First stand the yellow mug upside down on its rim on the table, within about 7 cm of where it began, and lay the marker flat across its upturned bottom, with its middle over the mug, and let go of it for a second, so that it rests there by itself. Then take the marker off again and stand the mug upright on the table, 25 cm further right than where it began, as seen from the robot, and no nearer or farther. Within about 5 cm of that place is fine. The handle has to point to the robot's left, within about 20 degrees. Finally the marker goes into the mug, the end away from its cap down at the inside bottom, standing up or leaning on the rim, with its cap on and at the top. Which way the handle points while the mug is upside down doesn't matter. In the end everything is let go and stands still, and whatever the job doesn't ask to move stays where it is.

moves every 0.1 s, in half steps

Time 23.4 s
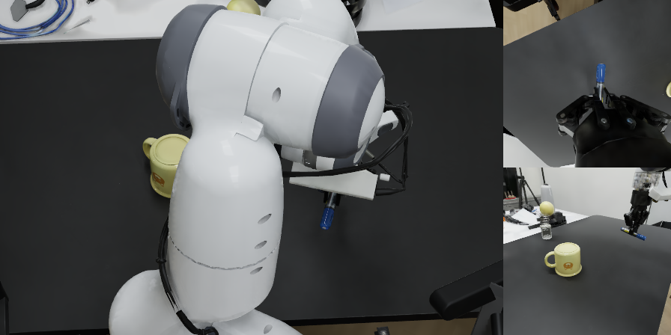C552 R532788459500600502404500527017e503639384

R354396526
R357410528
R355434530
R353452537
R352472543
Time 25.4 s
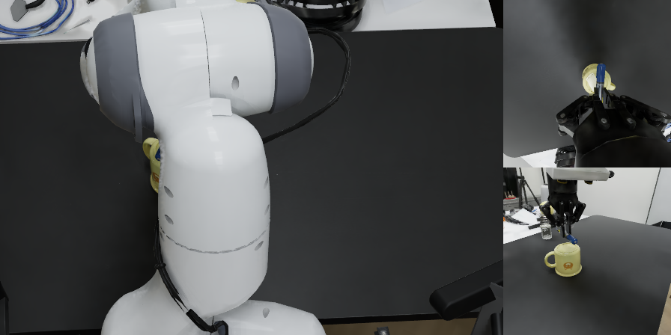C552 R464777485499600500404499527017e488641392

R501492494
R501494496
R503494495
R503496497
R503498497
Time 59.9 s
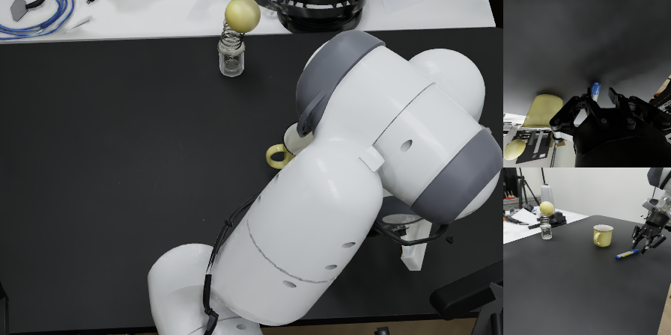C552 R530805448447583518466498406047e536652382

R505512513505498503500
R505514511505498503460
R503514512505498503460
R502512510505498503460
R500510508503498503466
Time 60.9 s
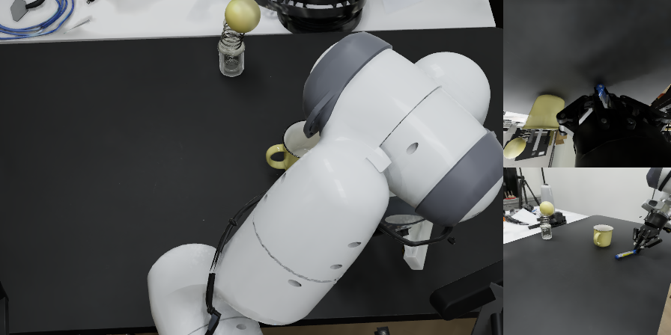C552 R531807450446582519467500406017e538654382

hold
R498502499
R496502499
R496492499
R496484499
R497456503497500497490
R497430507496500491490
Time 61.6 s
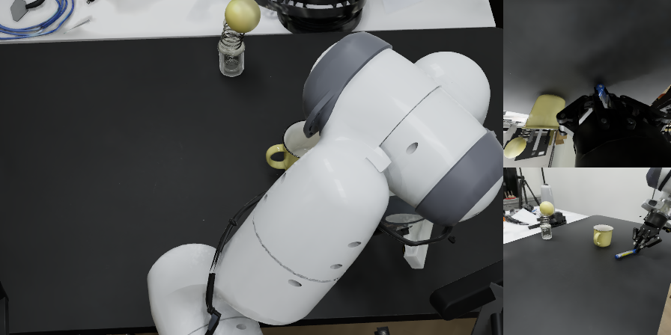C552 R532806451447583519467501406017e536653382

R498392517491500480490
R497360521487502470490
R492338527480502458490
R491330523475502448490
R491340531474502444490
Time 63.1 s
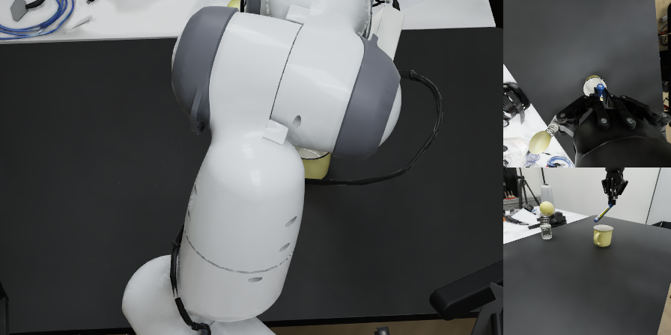C552 R534762488507600499469502405017e508640385

R509494494495506497490
R506492490495506497490
R505492488495506497490
R504492491497504497490
R503494493
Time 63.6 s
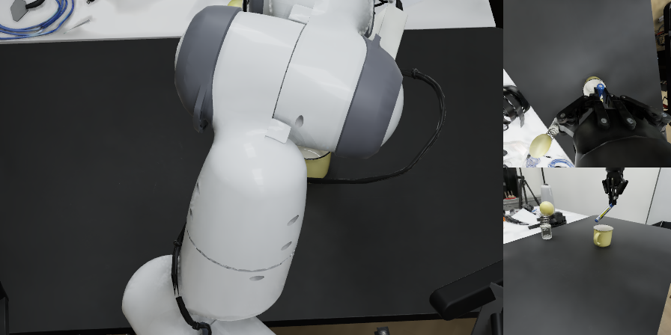C552 R535762487507600498468500405017e509640385

R501494494
R499496494
R499494496
R497496497
R497496497
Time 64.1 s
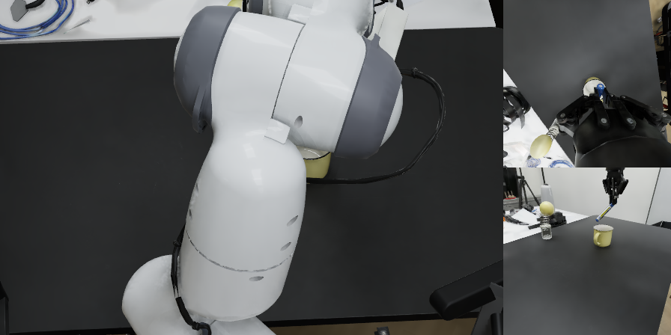C552 R536761487508600497467500406017e508640385

R497498497
R497500497
R499502496
R499504496
R499502496
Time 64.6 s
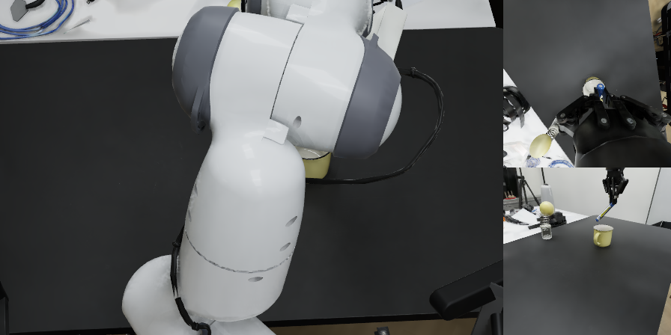C552 R535761487508600497467500406017e508640385

hold
hold
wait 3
R504502501498502492490
R506502501495502487490
R510506500489500472490
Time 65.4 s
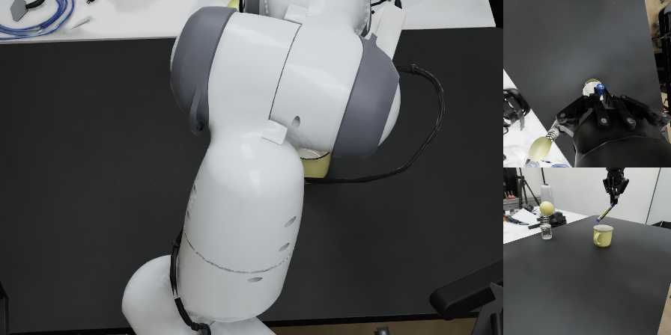C552 R537761486513599496467501406017e507640385

R510512498485500462490
R506530501484500461490
R503550505485500464490
R498576511491500478490
R497594515493502489490
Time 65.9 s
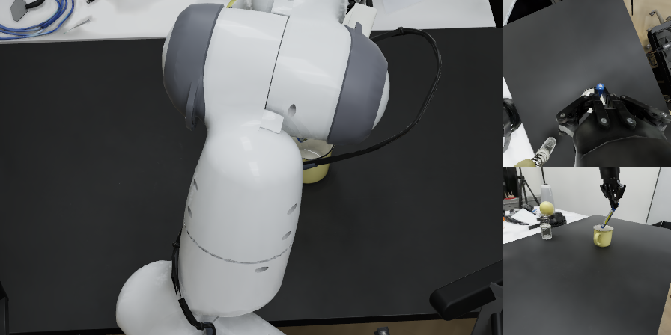C552 R536766484535593489467501405017e506642390

R500598516495502497490
R501596520
R502580526
R500566527
R500548527
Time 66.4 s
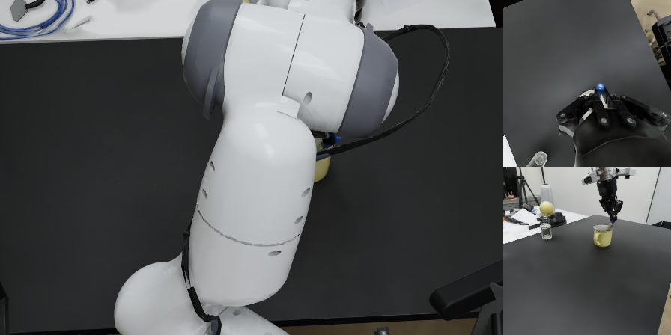C552 R536780483535592486466499406017e510647396

R502536526
R502526524
R502520524
R501518522
R501516522
R503518520
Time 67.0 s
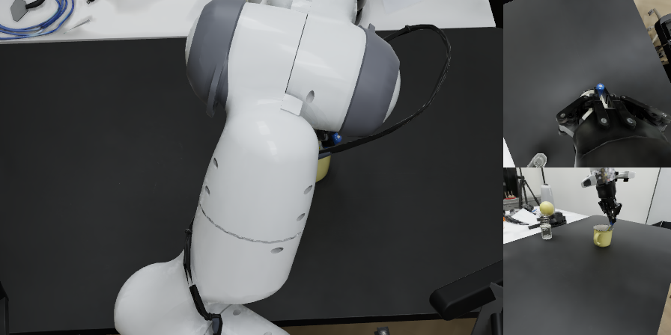C552 R535781484535593487466499406017e510648398

R503518520
R502516518
R501512512
R500506508
hold
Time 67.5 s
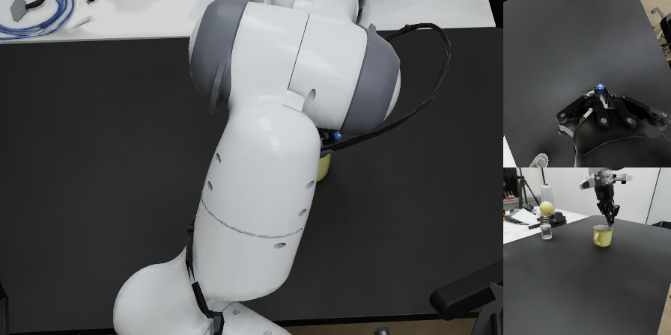C552 R536783487535593488467500406017e511650400

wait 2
R499502496
R499502496
R499500496
R499500496
R499500496
R499500496
R499500496
R499500496
R499500496
R499500496
R499500496
R499500496
hold
R499500496500500500530
R499500496500500500530
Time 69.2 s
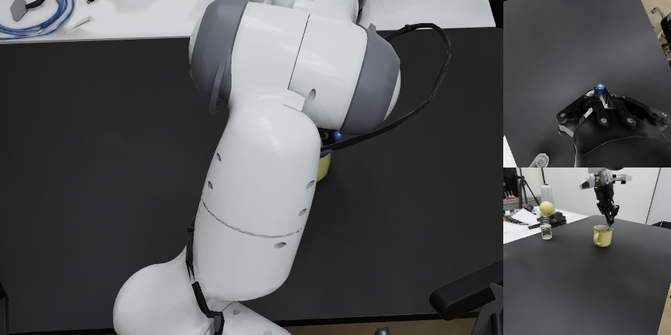C552 R536784487535593487467500406021e511650400

R499500496500500500530
R500498502500500500521
R503494505502500500511
R504494507
R503494505
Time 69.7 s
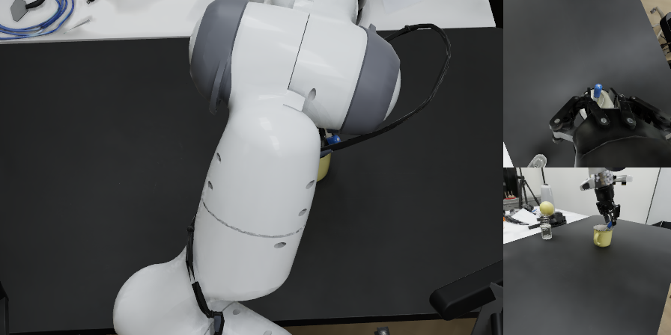C552 R535784486535593487467499406047e511650400

R503494505
R503494503
R503494503
R502496501
hold
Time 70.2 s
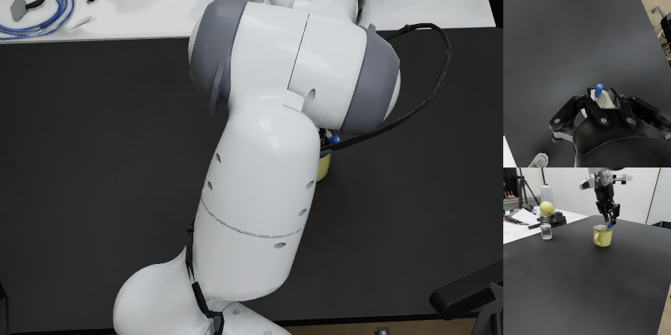C552 R535784487535593488467500406047e511650400

hold
R498492500
R496486501
R486466503
R475448506
R457424508499500504500
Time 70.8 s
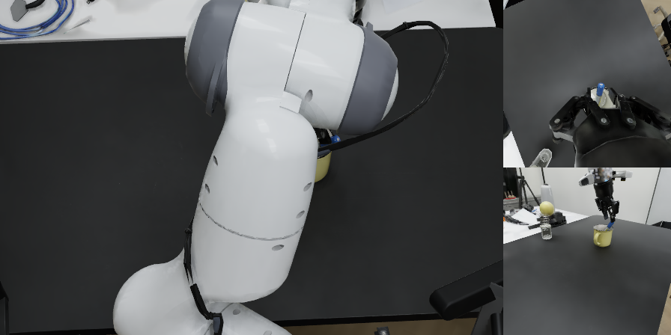C552 R535779489536593490467503406047e509648398

R440406508498500509500
R432402508496500511540
R432406506497500513540
R445428501495500512539
R458450496495498512529
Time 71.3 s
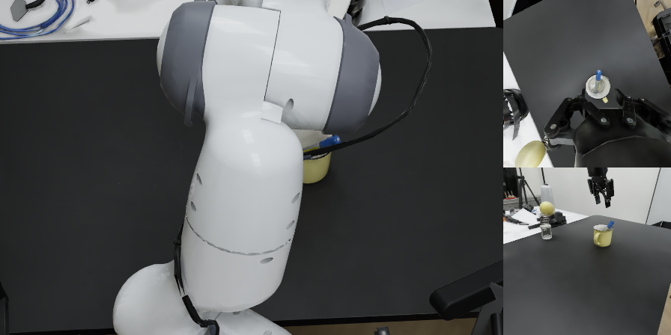C552 R525763493533594493466504406074e504643392

R473476492492498510519
R481492490492498508509
R487500489491498506500
R487502489491498506500
R485502489492498508500
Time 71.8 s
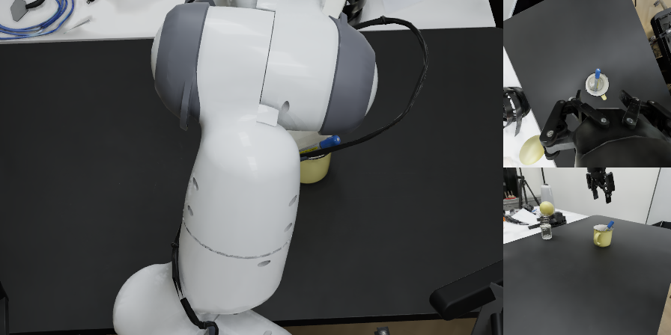C552 R524761492532594492466504406088e503642391

R486502491494498508500
R488502495495500505500
R493500497
hold
hold
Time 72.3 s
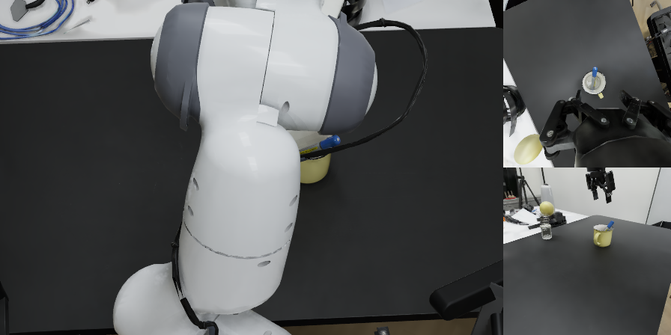C552 R522760491530595490467500406088e503642391

hold
R500504502
R500504502
R500504502
hold
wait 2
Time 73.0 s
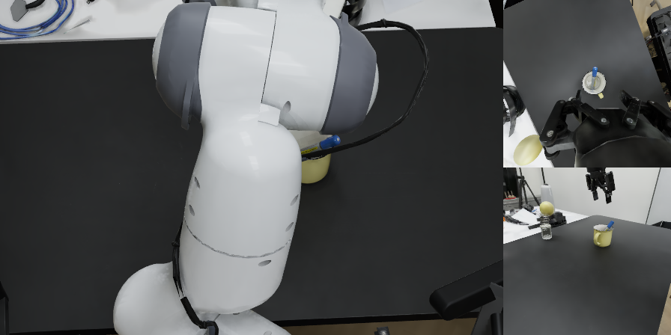C552 R522761491529595490467500406088e503642391

hold
hold
hold
hold
hold
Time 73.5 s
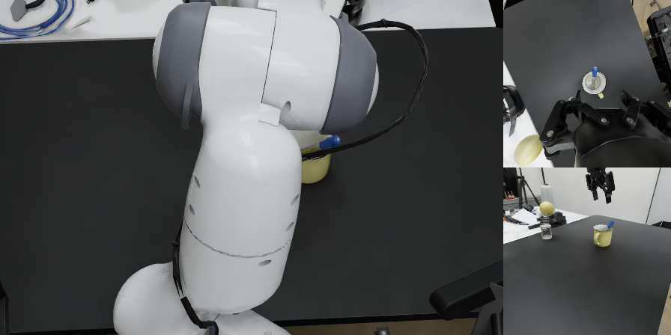C552 R522761491529595490467500406088e503642391

hold
hold
hold
hold
hold
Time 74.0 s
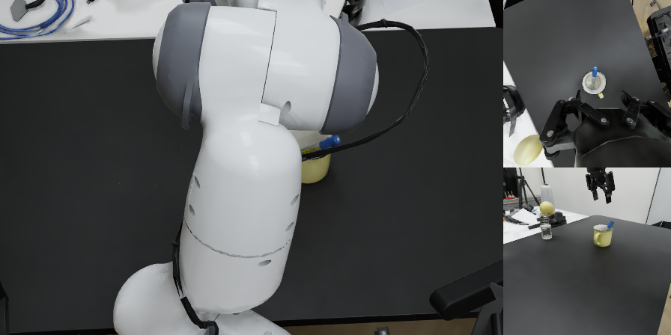C552 R522761491529595490467500406088e503642391

done
